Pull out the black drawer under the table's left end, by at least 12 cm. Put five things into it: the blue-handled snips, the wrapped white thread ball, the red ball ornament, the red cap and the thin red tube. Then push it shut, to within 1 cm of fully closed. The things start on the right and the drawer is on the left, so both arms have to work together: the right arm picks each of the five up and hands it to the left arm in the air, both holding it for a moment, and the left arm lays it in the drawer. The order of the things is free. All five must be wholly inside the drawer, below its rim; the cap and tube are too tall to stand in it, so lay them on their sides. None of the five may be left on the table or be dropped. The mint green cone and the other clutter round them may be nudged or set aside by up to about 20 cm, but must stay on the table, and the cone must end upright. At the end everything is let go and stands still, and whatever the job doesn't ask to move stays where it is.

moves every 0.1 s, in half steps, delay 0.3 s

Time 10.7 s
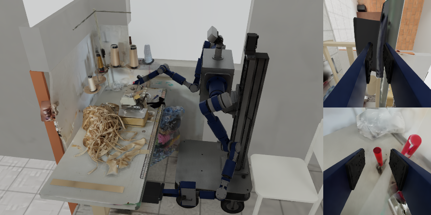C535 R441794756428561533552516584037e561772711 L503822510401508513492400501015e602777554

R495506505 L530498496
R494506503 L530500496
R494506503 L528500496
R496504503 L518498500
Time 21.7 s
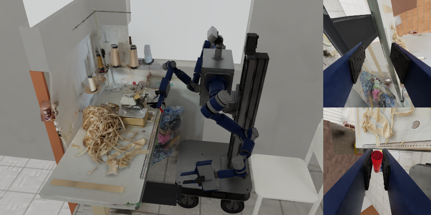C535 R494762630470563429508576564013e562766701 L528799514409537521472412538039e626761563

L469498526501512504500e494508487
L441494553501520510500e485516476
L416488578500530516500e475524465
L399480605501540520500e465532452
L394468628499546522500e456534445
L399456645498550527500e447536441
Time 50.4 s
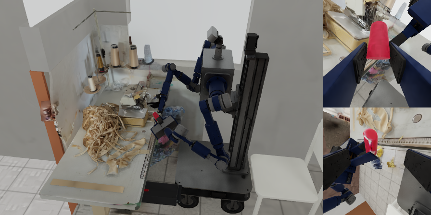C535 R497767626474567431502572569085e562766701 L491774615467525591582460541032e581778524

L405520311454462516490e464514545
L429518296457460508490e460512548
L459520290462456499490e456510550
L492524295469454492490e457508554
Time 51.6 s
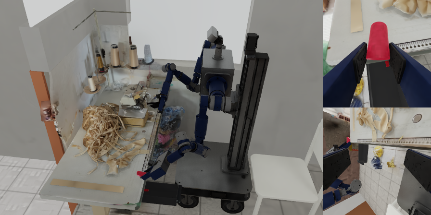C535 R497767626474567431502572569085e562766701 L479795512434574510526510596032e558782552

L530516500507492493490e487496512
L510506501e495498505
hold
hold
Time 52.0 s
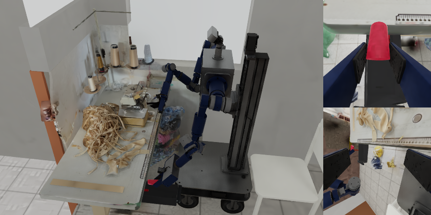C535 R497767626474567431502572569085e562766701 L492803508441581507513501599032e553781559

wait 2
R495502511502500502500e498502502
R485510536507498505500e497504508
R473522570511498509500e496508517
R466530604518498512500e495512523
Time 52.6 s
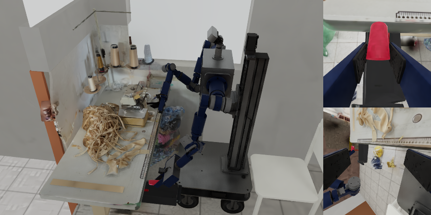C535 R497767627474567431502572569085e562766701 L493803509442581507513500599032e553781559

R463536628522496513500e492512529
R466538646524496513500e490512534
R473536657528496512500e489512538
R483532658528494512500e489512540
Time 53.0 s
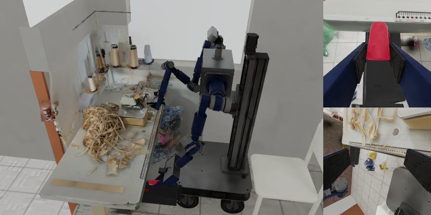C535 R491772644471572437494564576085e561768705 L493803509442581507513500599032e553781559

R492526650528494510500e491510538
R502522635525494507500e491508536
R508516614521496505500e492508531
R510510585515496504500e495506525
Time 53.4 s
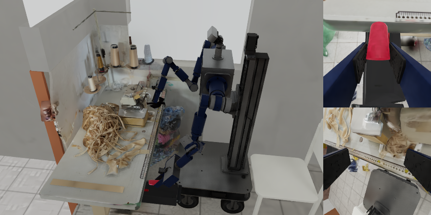C535 R486780680466581453484544588085e559771713 L493803509442581507513500599032e553781559

R507506550508498501500e496502515
R503502520e497500505
hold
hold
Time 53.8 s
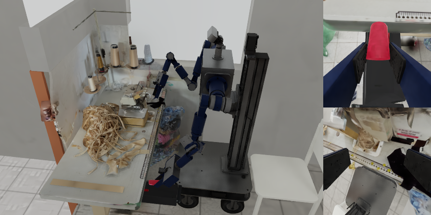C535 R488782697465585461480534592085e558772718 L493803509442581507513500599032e553781559

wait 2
R481516541511500505500e499504522
R444542639536502513500e496512573
R425552718555502517500e495512610
R444534693546502512500e495506594
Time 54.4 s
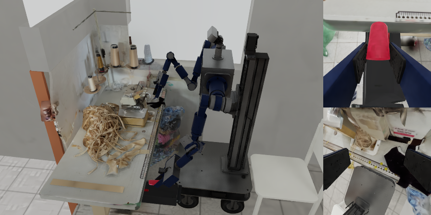C535 R487783700464585463480532593085e558772721 L493803509442581507513500599032e553781559

R478512590521502503500e498500543
R496502517
hold
hold
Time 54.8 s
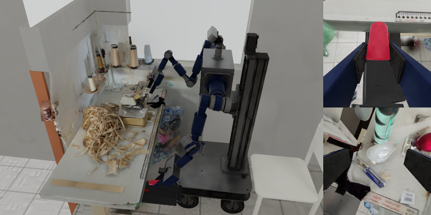C535 R476791735456589490479501598085e557774736 L493803509442581507513500599032e553781559

hold
R498504500 L498510500
R498508500 L498524500
R496510499500496500500 L496528501
R496512499 L498528500
R496510499 L498528500
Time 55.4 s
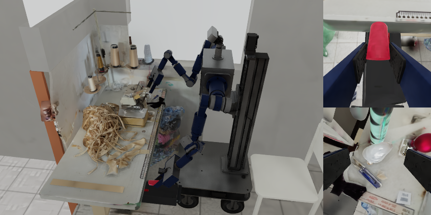C535 R475791736456589490479500598085e557774737 L493805509441581507513500599032e553781560

R496510499500496500500 L496528503
R496510499 L496528503
R496512501 L496528501
R496512499500496500500 L498528500
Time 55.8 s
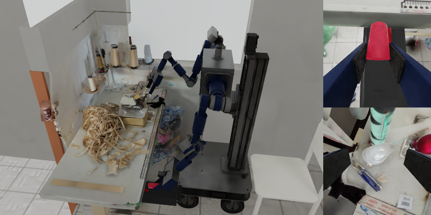C535 R474793735456589489477501597085e558775737 L492810509441581507513500599032e556781563

R496510499 L498528500
R496510499500496500500 L496528501
R498506500 L498518500
R498508500 L494516501
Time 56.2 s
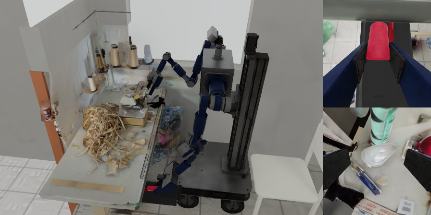C535 R473796735456589488475501597085e559775738 L491816509441581507513500599032e557781565

R496512499 L488522502
R494514497500498500500 L486526504
R494514499 L486524502
R494514499500496500500 L488524502
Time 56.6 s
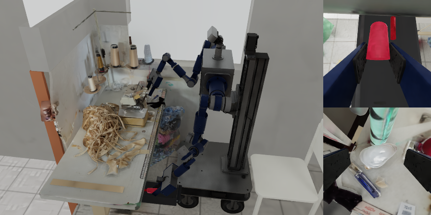C535 R472798735456589487473501596085e559775738 L490822509441581507513500599032e558781567

R496508499 L492516501
R496508499 L486508502
R496512499 L476506503
R495514497 L472506504
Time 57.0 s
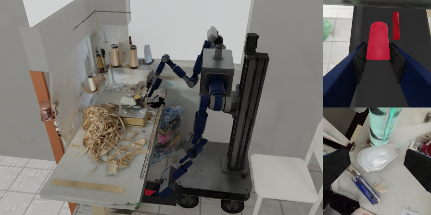C535 R471800735457589486471501596085e560776738 L488826509442581507513500599032e558781568

R494514497 L472508504
R494512499 L478506503
R496510499 L478506503
R495510497 L474506504
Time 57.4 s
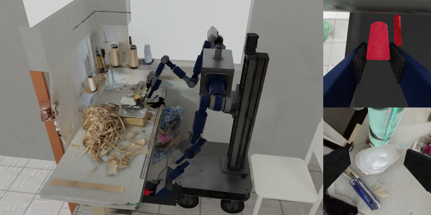C535 R470803734457589486471501596085e561776738 L483828510442581507513500599032e556781568

R494510497 L472506504
R496508499 L478504503
R498504500500500500460 L490502501500500500514
R500500500500500500460 L498500500500500500507
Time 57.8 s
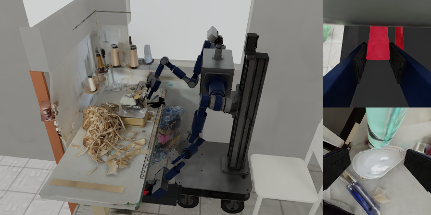C535 R469805734457589486471501596085e561776737 L477829511442581508513500599032e554780568

R500500500500500500460
R500500500500500500460 L500500500500500500495
R500500500500500500460
hold
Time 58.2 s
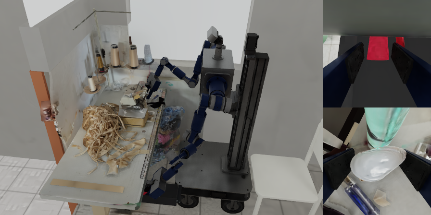C535 R469806734457589486471501596067e561776737 L476829511442581508513500599042e553780568

hold
R502494500 L506490499
R504488499 L512480498
R504486501 L514476498
R504488501 L512480498
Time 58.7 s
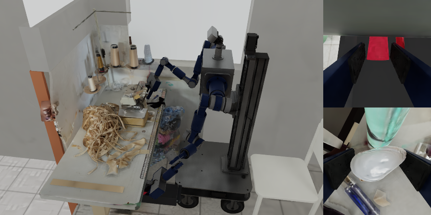C535 R469806734457589486471501596067e561776737 L476829511442581508513500599039e553780568

R506490499 L514480498
R508490499 L516478498
R508488499 L516478496
R506488499 L516478496
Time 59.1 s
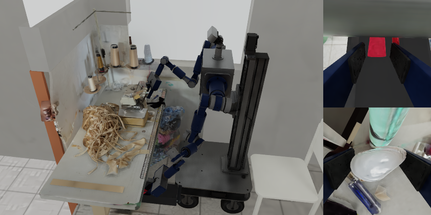C535 R470804734457589486471501596067e561776737 L478825511442581508514500599039e553780568

R506490499 L516476498
R508490501 L516476498
R508490501 L514482498
R508492499 L514482498500500500529
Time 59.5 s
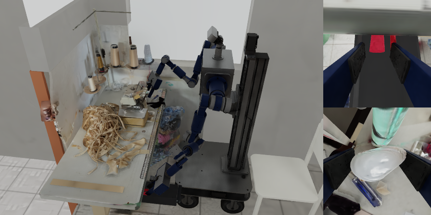C535 R472801734457589486471501596067e560776737 L482820511442581508514500599039e553780567

R508492497 L516480498500500500529
R510492499 L514480498500500500510
R508492499 L512482498
R506494499 L512484498
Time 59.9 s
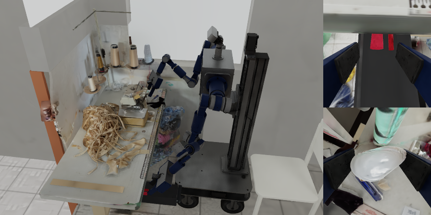C535 R473799733457589486471501596067e560776737 L485815510442581508514500599068e553780565

R506494499 L510486499
R506494499 L508488499
R506496499 L508488499
R506496499 L508488499
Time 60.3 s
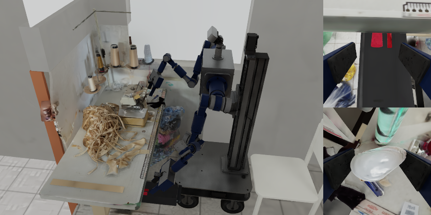C535 R475797733457589486471501596067e560776737 L488812510442581508514500599068e553780564

R506496499 L508490499
L504494497
R510492499 L508488499
R518486498 L514480498
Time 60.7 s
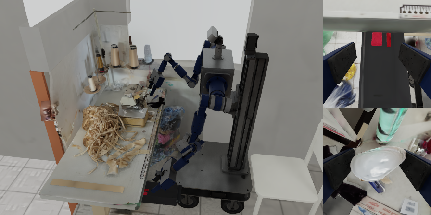C535 R476796733457589486471501596067e561776737 L489810510442581508514500599068e553780563

R522484497 L518478498
R516488496 L512484498
R506496497 L504494499
hold
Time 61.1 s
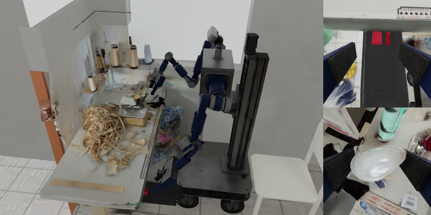C535 R478794732457589486471501596067e561776737 L492807509442581508514500599068e553780562

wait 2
R520506425485484492490e496498474
R573498266456446472490e485486419
R630462169436418460490e477470378
R588460300461448479490e487478423
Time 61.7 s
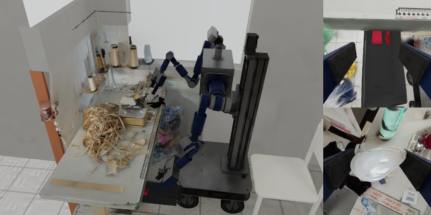C535 R481794730458589484469503595067e561776735 L493805509442581508514500599068e553780561

R560464391478466489490e494484454
R534480441489480493490e494490475
R511490478496494499490
hold
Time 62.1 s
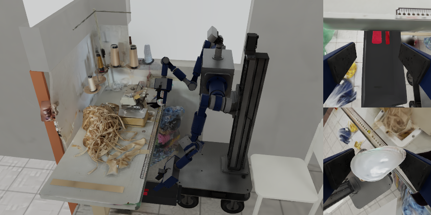C535 R499789683491583445438539569067e558773720 L493805509442581508514500599068e553780561

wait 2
R502494467492494501490e503498490
R508474384472480504490e509492464
R525442299450468505490e518486437
R544412264440466502490e520478427
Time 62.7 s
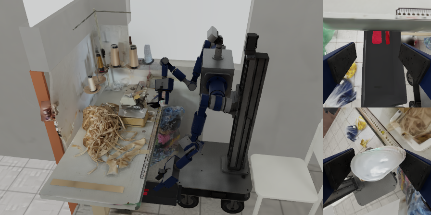C535 R502786676495581441435542563067e558771716 L493805509442581508514500599068e553780561

R554400289443472498490e519478433
R542424363461482497490e514482456
R517466445486494498490e505492481
R503494490
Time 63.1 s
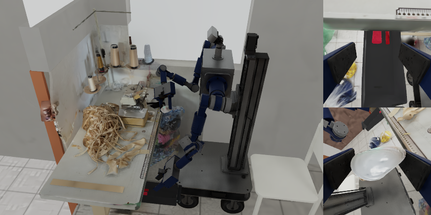C535 R508773637508556417424557531067e561769706 L493805509442581508514500599068e553780561

hold
hold
hold
L491496507498506502500e500500498
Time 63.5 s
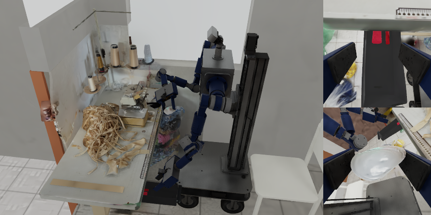C535 R512766624514545412423561520067e562766700 L493805509442581508514500599068e553780561

L468486533495524507500e499500496
L441472571492548515500e499500494
L424458609489568524500e501502492
L423448646486584532500e501502492
L436440680487596538500e501502494
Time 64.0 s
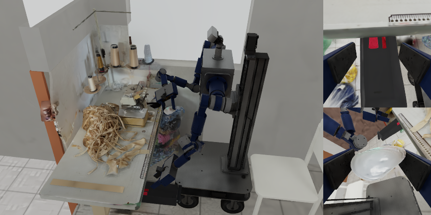C535 R512766624514545412423561520067e562766700 L488803514440579514526503597068e552780560

L462432707490606544500e499502492
L496426721493610551500e499502492
L535426723497610555500e501502494
L571426710501608554500e499502492
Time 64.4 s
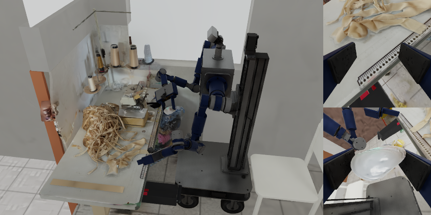C535 R512766624514545412423561520067e562766700 L473791548441566547576525560068e552781558

L602430686507602553500e495502493
L620436655515594548500e497502496
L624444620518582542500e497502496
L611452586517566534500e497500496
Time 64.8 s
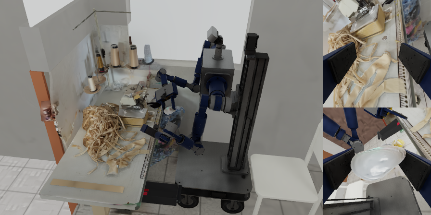C535 R512766624514545412423561520067e562766700 L483775594472547584579561492068e552781557

L588466554513548524500e498500498
L552480529508528513500e500500500
L519494509505510503500e500500500
hold
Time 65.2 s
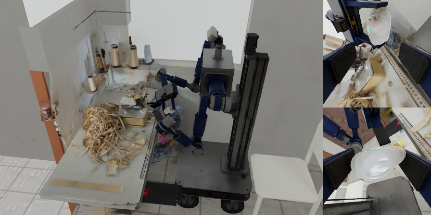C535 R512766624514545412423561520067e562766700 L506764617510534593545582465068e551781556

hold
hold
hold
L505506520
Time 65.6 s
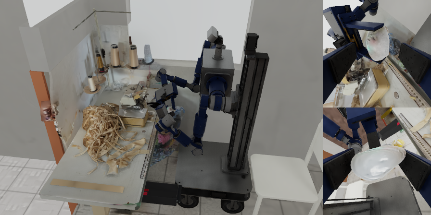C535 R512766624514545412423561520067e562766700 L511762619517532593538585464068e552782557

L509510533
L511512533
L507508519
L504506516
L504506518
L504506516
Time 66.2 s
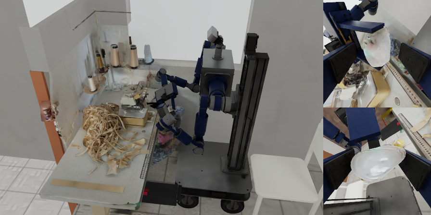C535 R512766624514545412423561520067e562766700 L513764625517532593538585463068e554782560

L504504514
L504504512
L501504510
L501502508
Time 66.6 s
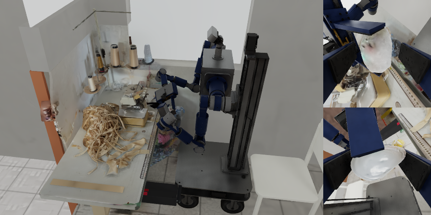C535 R512766624514545412423561520067e562766700 L514765628517532593539585463068e556782562

L503502508
L503504508
L501502504500500500460
L500500502500500500460
